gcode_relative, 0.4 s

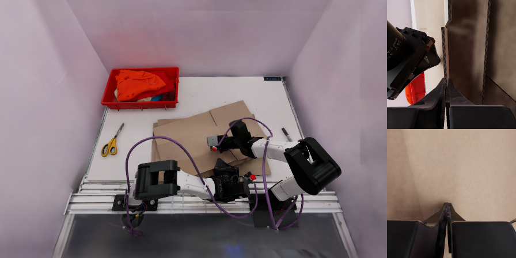R 268 -52 44, 19 81 -55, 89 9 44, 0. L 171 -83 62, 89 -24 -40, -43 -13 -89, 3. Camera -122 25 855, 51 2 -86, 0 -100 -2

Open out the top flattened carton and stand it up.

T1 G91 G1 X-0.5 Y0.1 Z3.4 A-0.1 B-0.3 C-0.2 S0.0
T2 G91 G1 X2.3 Y0.8 Z-0.7 A0.1 B0.1 C-0.2 S0.0
